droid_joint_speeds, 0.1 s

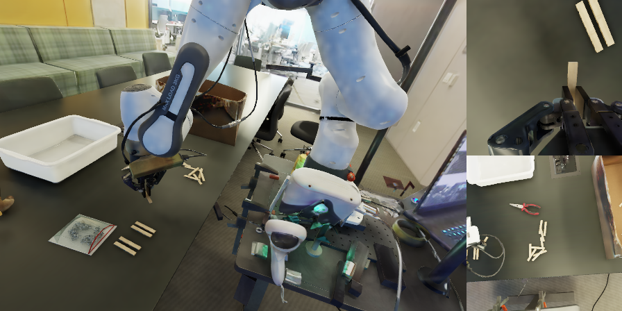R joints 33 38 -8 -124 7 160 49, 495 214 77, -1 -2 -100, 49 87 -2, 9. Camera 89 662 599, 25 -82 -51, -91 -38 16

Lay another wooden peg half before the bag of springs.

[0.09, 0.03, 0.05, 0.07, -0.04, -0.04, -0.02, 1.00]
